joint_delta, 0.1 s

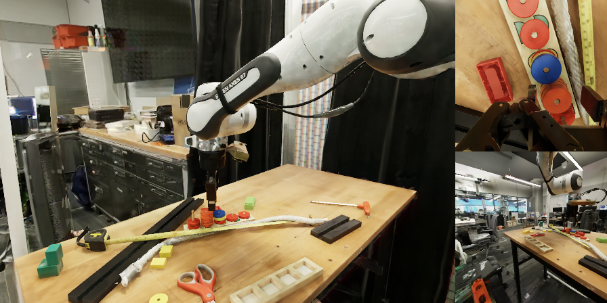R joints -5 31 5 -90 -2 122 -46, 700 -5 78, 2 1 -100, -73 68 -1, 50. Camera 122 471 407, 71 -67 -22, -69 -72 -3

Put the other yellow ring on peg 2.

R506445526441492488428499
